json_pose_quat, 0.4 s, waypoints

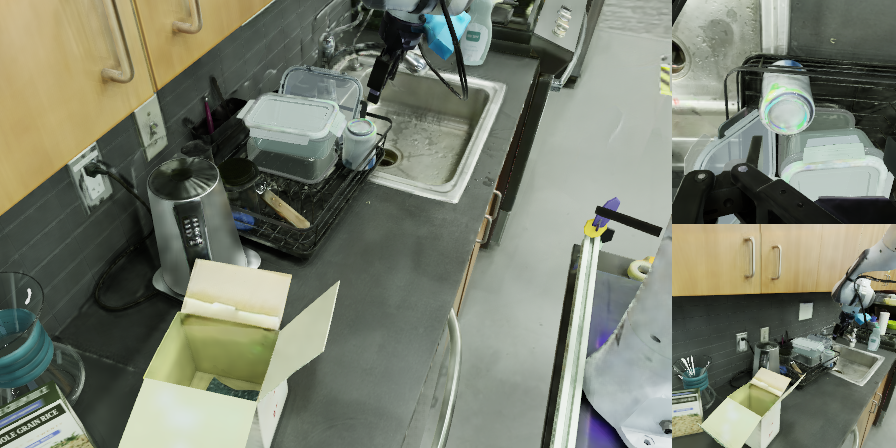R 501 -389 248, 23 -3 -97, 5 100 -2, 89. Camera 241 528 801, 26 -67 -69, -93 -36 0
{"arm": {"position": [0.501, -0.389, 0.248], "rotation": [0.117, 0.022, 0.993, -0.013], "gripper": 0.089}}

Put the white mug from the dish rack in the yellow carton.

{"arm": {"position": [0.519, -0.411, 0.241], "rotation": [0.114, 0.006, 0.993, 0.000]}}
